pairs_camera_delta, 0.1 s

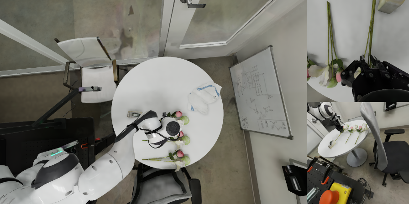R 81 140 900, -3 5 100, -11 -99 4, 32. Camera 961, 0 -7 -100

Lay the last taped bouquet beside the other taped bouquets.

position x=+10 y=+1 z=+16 rotation rx=-1.1 ry=+1.6 rz=+1.0 grip=-31
